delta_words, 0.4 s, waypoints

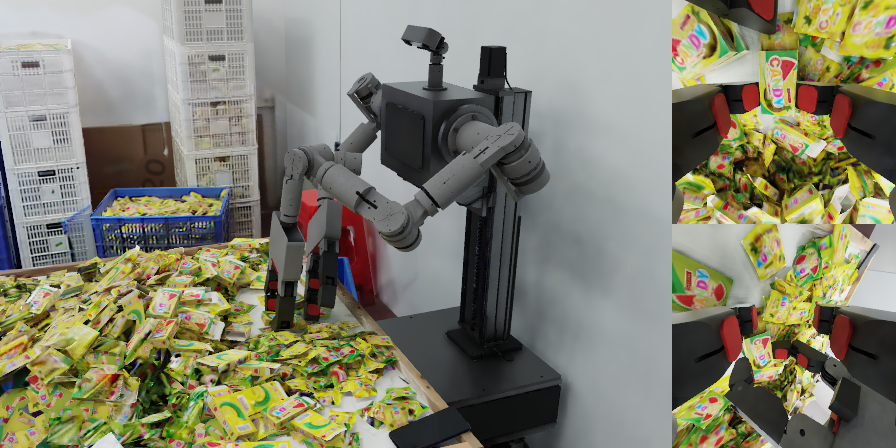R -46 822 1599, -5 69 -72, 32 -67 -67, 106. L -155 856 1588, -14 99 7, 22 10 -97, 24. Camera 883, 0 34 94, 100 0 0

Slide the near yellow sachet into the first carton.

R left 9 up 1 near 4 tipaway 0 L right 4 away 1 tipaway 0 close 10
